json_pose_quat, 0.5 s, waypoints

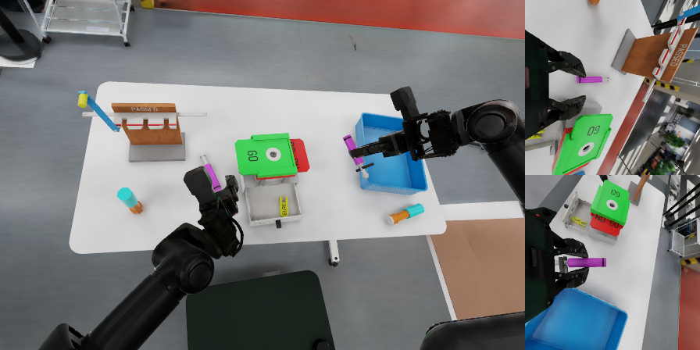R 505 -266 159, 32 29 -90, 32 -93 -19, 24. L 476 145 94, 73 -7 -68, 21 -92 32, 47. Camera 176 188 850, 37 -21 -91, -16 -97 16
{"right": {"position": [0.505, -0.266, 0.159], "rotation": [0.126, -0.965, -0.140, -0.182], "gripper": 0.024}, "left": {"position": [0.476, 0.145, 0.094], "rotation": [0.110, 0.902, 0.162, 0.384], "gripper": 0.047}}

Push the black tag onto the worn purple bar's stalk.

{"right": {"position": [0.551, -0.403, 0.116], "rotation": [-0.037, -0.907, -0.357, -0.221], "gripper": 0.000}, "left": {"position": [0.514, 0.154, 0.072], "rotation": [0.014, 0.968, 0.152, 0.202], "gripper": 0.048}}
